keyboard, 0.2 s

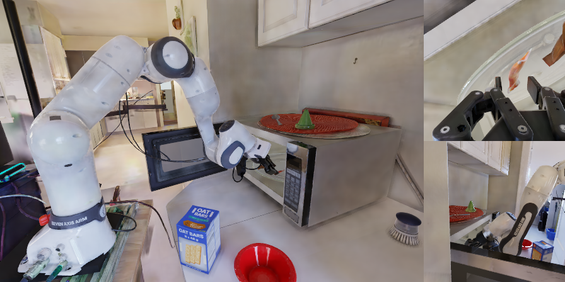R 274 382 832, 65 69 32, -4 -39 92, 42. Camera 491, -1 27 96, 100 4 0

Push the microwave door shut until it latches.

-
